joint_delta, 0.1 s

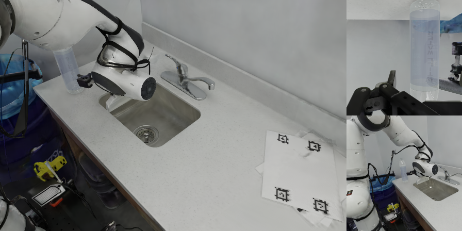R joints -6 9 14 -135 85 109 -143, 471 294 147, 0 96 -27, -100 0 0, 88. Camera 97 -469 690, 53 48 -70, 68 -74 0

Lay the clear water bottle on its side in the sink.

R503523505510503482484499
